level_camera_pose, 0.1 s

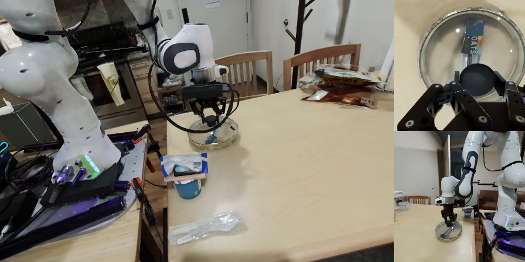R -14 402 676, 0 100 1, -97 0 24, 55. Camera 475, -10 54 83, 98 17 0
R497601419500600501403500524055

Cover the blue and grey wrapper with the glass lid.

R496601419500600501403500524015
